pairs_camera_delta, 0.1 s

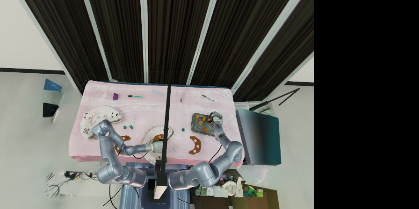R 431 123 1478, -59 17 79, 41 -78 47, 33, tips -21 93 121, -36 123 139, -40 79 98, -50 82 79, -68 78 74. L 0 298 1315, -20 0 98, 96 21 19, 100, tips -8 63 138, 3 154 140, 15 78 86, 28 81 72, 46 79 68. Camera 1382, 3 -51 -86

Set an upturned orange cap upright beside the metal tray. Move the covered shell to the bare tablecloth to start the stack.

R: position x=+13 y=-5 z=+4 rotation rx=+0.0 ry=+0.3 rz=+1.6 grip=-2 thumb thumb_x=+0 thumb_y=+0 thumb_z=+0 index index_x=+0 index_y=+0 index_z=+0 | L: position x=+16 y=+6 z=+1 rotation rx=+1.0 ry=-0.3 rz=-0.3 grip=+3 thumb thumb_x=+0 thumb_y=+1 thumb_z=+0 index index_x=+0 index_y=-1 index_z=+0 middle middle_x=+0 middle_y=+0 middle_z=+0 ring ring_x=+0 ring_y=+0 ring_z=+0
